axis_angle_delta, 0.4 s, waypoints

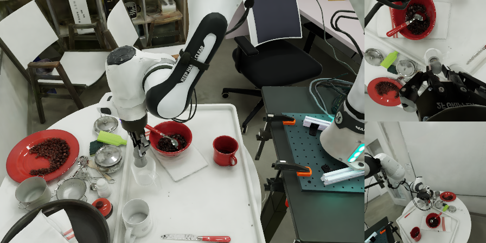R 620 16 179, -1 0 -100, -59 81 0, 33. Camera 461 573 875, 3 -70 -71, -100 -5 0

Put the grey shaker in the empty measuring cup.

position: -0.5 0.0 -2.5; rotation: 0.06 0.12 0.99 0.7; gripper: 0.0
